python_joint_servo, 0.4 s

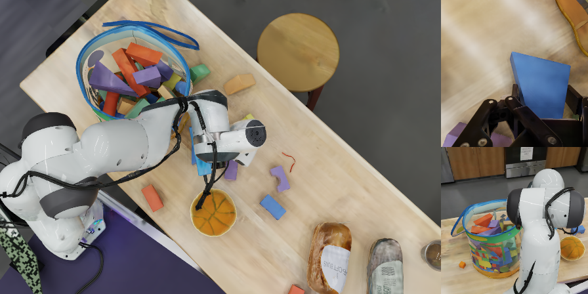R joints -17 13 -21 -125 16 115 -4, 239 380 17, -37 -20 -91, -69 71 13, 66. Camera 421 216 1436, -10 14 -99, 85 53 -1
arm.servo_j([-0.288, 0.225, -0.371, -2.187, 0.287, 2.001, -0.074])
arm.gripper.move(0.066)

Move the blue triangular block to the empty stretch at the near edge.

arm.servo_j([-0.281, 0.238, -0.385, -2.169, 0.292, 1.990, -0.086])
arm.gripper.move(0.015)
